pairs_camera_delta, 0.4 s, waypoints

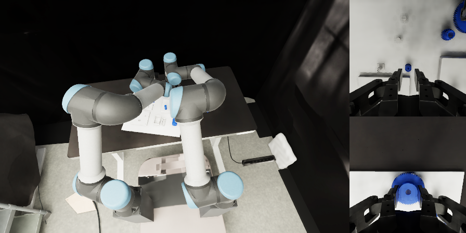R -21 -196 1352, 2 53 85, 99 11 -10, 31. L -152 -135 1286, 2 53 85, 99 11 -10, 22. Camera 1076, -2 -53 -85

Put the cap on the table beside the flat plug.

R: position x=+19 y=-24 z=-56 rotation rx=-0.2 ry=+0.3 rz=+0.4 grip=-31 | L: position x=+1 y=+15 z=+24 rotation rx=-0.1 ry=+0.0 rz=+0.1 grip=+1
